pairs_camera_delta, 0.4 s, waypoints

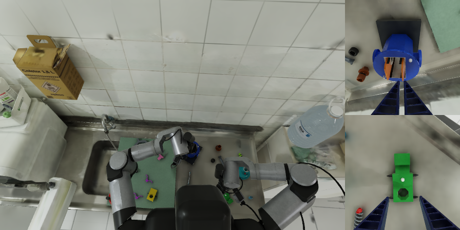R 287 423 1046, 15 65 75, -84 48 -25, 52. L 97 178 1082, 24 27 93, -83 -43 34, 9. Camera 1170, -1 -48 -88

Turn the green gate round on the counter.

R: position x=+6 y=+22 z=+25 rotation rx=+0.0 ry=+0.0 rz=+0.1 grip=+1 | L: position x=+0 y=-1 z=+0 rotation rx=+0.0 ry=-0.1 rz=+0.0 grip=-1
